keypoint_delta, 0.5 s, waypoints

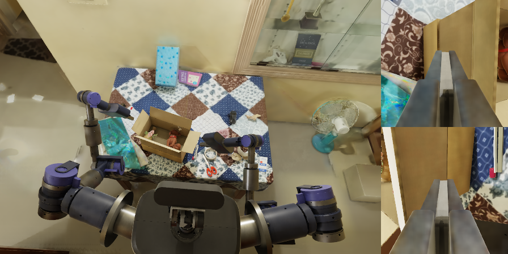R 91 1190 553, -62 74 28, 69 68 -26, 0. L -312 1147 694, 53 83 13, 82 -48 -31, 0. Camera 1391, 2 87 49, 100 -2 0

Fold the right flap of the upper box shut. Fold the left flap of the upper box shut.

R436455517500502497501501496 L560493478508494494508495494
